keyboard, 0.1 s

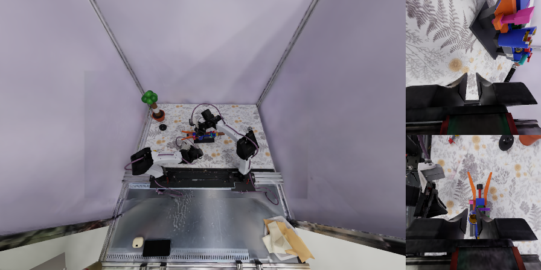R -49 808 481, -76 65 -3, -6 -2 100, 24. L -36 915 367, 13 72 68, 56 -62 55, 22. Camera 972, 0 87 50, 100 0 0

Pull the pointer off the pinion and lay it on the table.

R> x1 L> x1
